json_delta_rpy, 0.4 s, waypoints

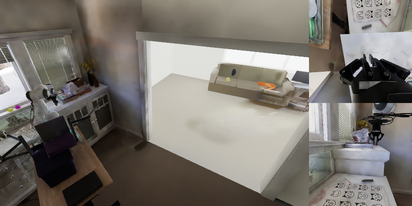R 439 -180 268, 2 2 -100, 97 23 3, 20. Camera -2008 -5 1477, 63 -58 -52, -68 -73 0

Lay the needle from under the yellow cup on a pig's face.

{"arm": {"position": {"x": -10.6, "y": 7.6, "z": -20.6}, "rotation": {"roll": -1.3, "pitch": 1.8, "yaw": -0.3}, "grip": 0.23}}
